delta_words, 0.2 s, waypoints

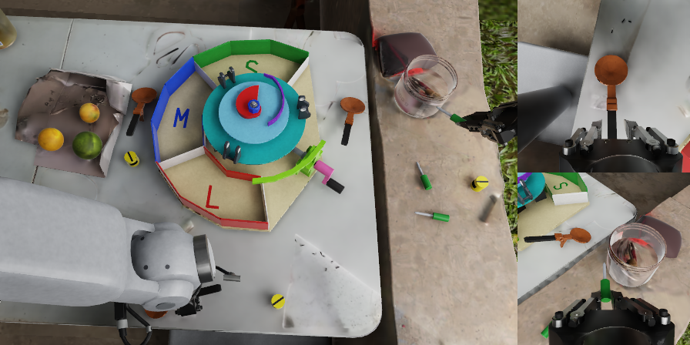R 406 774 415, -47 77 43, 68 1 73, 13. L -120 827 92, -2 100 1, -19 -2 98, 31. Camera 896, 0 93 37, 100 0 0

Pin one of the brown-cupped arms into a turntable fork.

R right 0 tipaway 0 close 13 L right 0 tipaway 0 close 1
